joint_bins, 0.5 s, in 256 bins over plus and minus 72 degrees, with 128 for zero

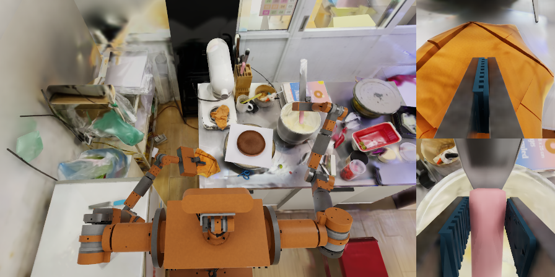R joints 143 -72 -77 -71 11 92 -15, 684 -513 277, 59 -4 -81, -6 -100 0, 25. L joints -99 -89 123 -90 -45 63 54, 454 37 49, 13 -76 -63, -99 -17 0, 0. Camera -93 27 1368, 48 -2 -88, -2 -100 1

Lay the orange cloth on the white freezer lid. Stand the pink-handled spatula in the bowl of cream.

122 127 129 132 129 118 127 36 127 129 126 119 128 136 119 38
